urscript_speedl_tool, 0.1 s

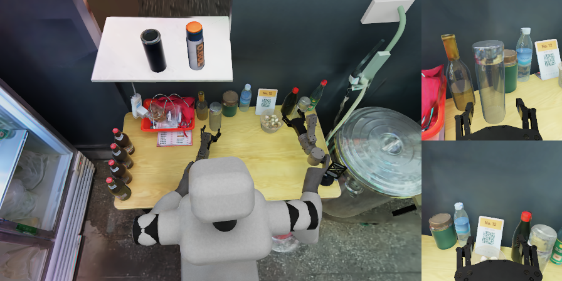R 394 1082 704, -25 8 96, 97 -1 25, 72. L -1 1213 689, 26 9 96, 96 0 -27, 72. Camera 1348, 0 89 45, 100 0 0

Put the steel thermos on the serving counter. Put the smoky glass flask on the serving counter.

speedl(in_tool([-0.117, 0.076, -0.002, -0.22, 0.00, 0.02]), a=5) # right
rq_move(0) # right
speedl(in_tool([-0.019, 0.018, 0.009, 0.00, 0.00, 0.00]), a=5) # left
rq_move(0) # left
